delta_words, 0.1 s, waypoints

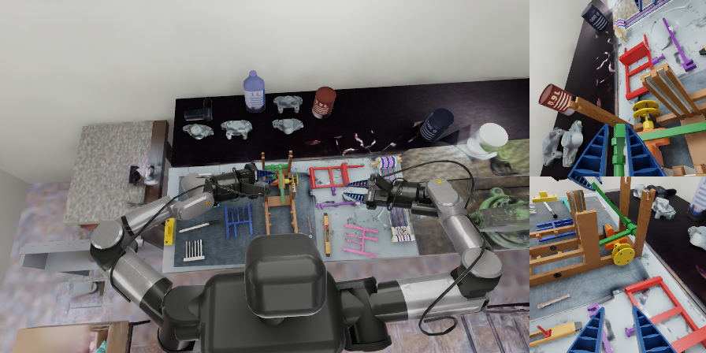R 279 993 365, -83 48 28, 30 -4 95, 27. L 11 960 404, 85 39 36, 5 62 -78, 16. Camera 1133, -2 92 39, 100 2 0

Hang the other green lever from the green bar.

R right 10 down 25 away 5 cw 14 open 1 L right 2 up 6 near 6 tipaway 0 close 1
